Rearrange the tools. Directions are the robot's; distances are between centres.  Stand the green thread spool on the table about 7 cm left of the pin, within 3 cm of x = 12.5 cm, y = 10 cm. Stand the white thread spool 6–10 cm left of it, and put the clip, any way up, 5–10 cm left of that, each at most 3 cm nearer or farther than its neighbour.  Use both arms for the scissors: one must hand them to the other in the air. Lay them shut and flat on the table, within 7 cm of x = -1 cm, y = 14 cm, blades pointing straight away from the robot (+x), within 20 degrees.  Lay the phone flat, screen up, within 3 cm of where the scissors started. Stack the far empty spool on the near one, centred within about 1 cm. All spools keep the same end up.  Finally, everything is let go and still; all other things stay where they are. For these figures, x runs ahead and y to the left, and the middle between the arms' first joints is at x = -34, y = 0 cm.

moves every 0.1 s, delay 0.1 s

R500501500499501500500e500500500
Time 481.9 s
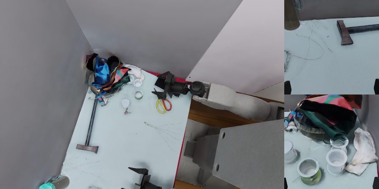C574 R516706322412539528531502595089e666694268 L481706210413538532534498594089e632693163

R500502501498504499500e499500499 L501502501
R501508500496508497500e498501499
R503514497494511495500e498501498
R505518495493513494500e497501498
R508521493492513492500e497501498
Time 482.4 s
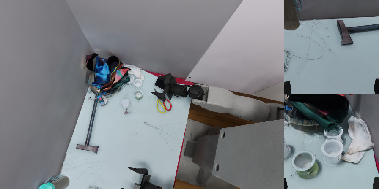C574 R518711322419545537544505590089e666694268 L481706210413538532534498594089e632693163

R511524490492513490500e496501499
R514524488493513488500e496502499
R515523485494511487500e496502499
R514520485495509488500e496502499
R513516487497507489500e497501499
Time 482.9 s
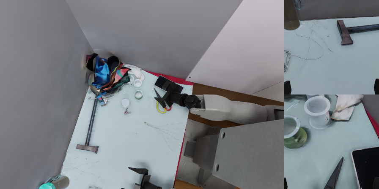C574 R525723317438563546563505578089e665694267 L481706210413538532534498594089e632693163

R511511489498505492500e498501500
R506505493498503495500e499501500
R502501498e499501500
R499498501
R498497500
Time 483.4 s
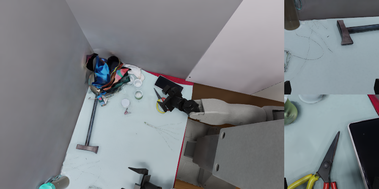C574 R530730312451572548569499572089e664694267 L481706210413538532534498594089e632693163

R499498500
R499498500
R499498500
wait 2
R497503503500500500490
R494507506501499500490
R491509508501499501480
R490510510500500501485e489503493
R490510511500500501479e487503490
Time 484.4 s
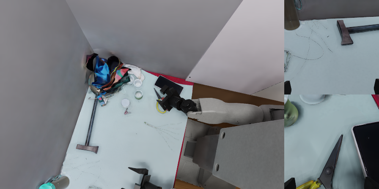C574 R527732314450572548568499573067e662695268 L481706210413538532534498594089e632693163

R491511508500501500487
R491513503500500500490
R492513506
R494512506
R495510506
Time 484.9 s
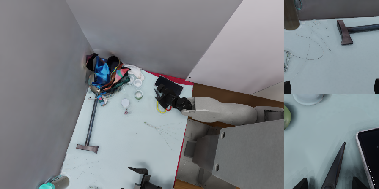C574 R523738317450573548568499573046e657697267 L481706210413538532534498594089e632693163

R497505505500500501487
R499502503500500501487
R501501503501500500488
R502501504501501500495
R502501504501501500492
